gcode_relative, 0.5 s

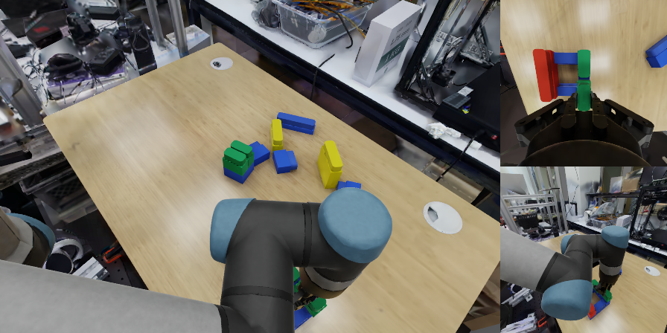R 525 -246 106, 0 0 -100, 100 0 0, 23. Camera 349 -300 671, 35 51 -79, 82 -57 0

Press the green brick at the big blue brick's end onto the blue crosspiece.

G91 G1 X-0.2 Y2.6 Z-3.0 A0.0 B0.0 C0.0 S0.0
